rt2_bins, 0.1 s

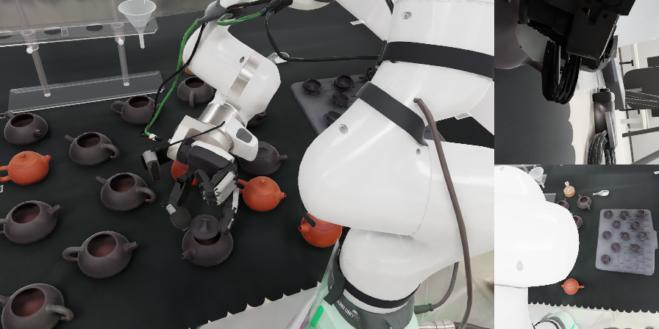R 239 186 73, -78 36 -50, -41 -91 -1, 53, tips -13 -77 261, -14 1 267, -38 -48 187, -55 -49 184, -73 -50 175. Camera -247 307 724, 66 -27 -70, -35 -94 4

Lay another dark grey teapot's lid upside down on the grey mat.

0 129 130 136 130 117 132 163 128 128 128 128 128 128 128 128 128 128 128 128 128 128 128
